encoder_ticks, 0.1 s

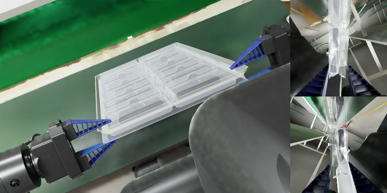R joints 24 -70 -20 -125 -151 73 -28, 182 -150 396, 1 98 -22, -88 -9 -46, 40. L joints 30 69 24 -131 150 68 26, 180 142 397, 4 -97 -22, 89 -7 46, 40. Camera 145 78 899, 14 -6 -99, -39 -92 0
2317,1256,1823,621,327,2875,1732,40,2393,2829,2325,557,3755,2825,2344,40

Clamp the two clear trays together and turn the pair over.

2234,1204,1866,662,283,2846,1799,34,2314,2889,2290,604,3803,2803,2286,33
